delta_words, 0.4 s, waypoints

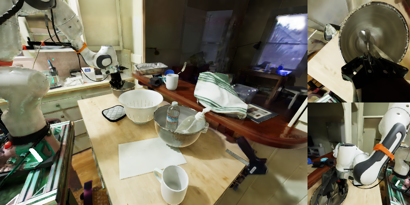R -275 385 956, 9 98 19, 99 -7 -13, 16. Camera 473, 1 46 89, 100 -3 0

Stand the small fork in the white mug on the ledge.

R right 8 down 7 away 9 tipright 1 close 1
